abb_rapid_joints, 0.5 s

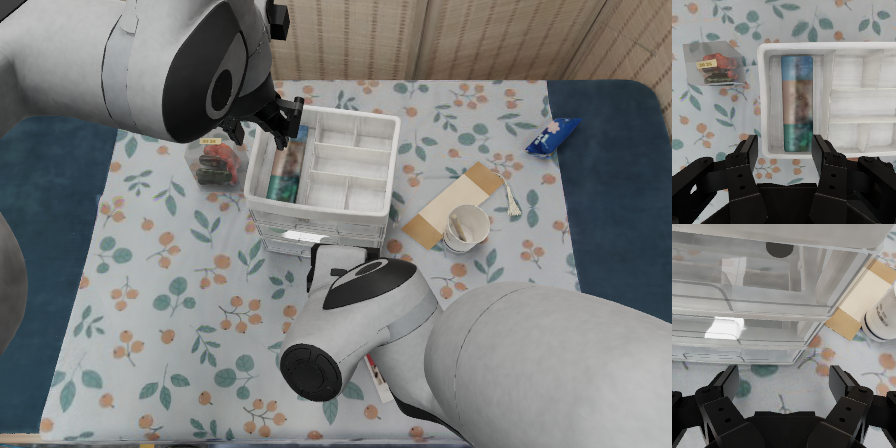R joints 14 12 13 -142 -97 151 77, 470 -53 84, 59 -21 -78, -15 -98 14, 80. L joints 8 6 -25 -110 2 120 -52, 583 86 307, 8 -3 -100, -17 -98 2, 48. Camera 223 -18 858, 39 1 -92, -1 -100 -1
T_ROB_R: MoveAbsJ [14.2,12.0,12.6,-142.3,-97.0,151.0,77.2], vmax, fine, tool0;
T_ROB_R: g_MoveTo 79.6;
T_ROB_L: MoveAbsJ [8.3,6.4,-24.8,-109.6,2.5,120.2,-52.4], vmax, fine, tool0;
T_ROB_L: g_MoveTo 48.5;

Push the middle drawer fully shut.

T_ROB_R: MoveAbsJ [14.6,12.5,13.0,-139.8,-98.3,151.7,79.2], vmax, fine, tool0;
T_ROB_R: g_MoveTo 79.5;
T_ROB_L: MoveAbsJ [8.4,6.4,-24.8,-109.6,2.5,120.2,-52.4], vmax, fine, tool0;
T_ROB_L: g_MoveTo 48.6;
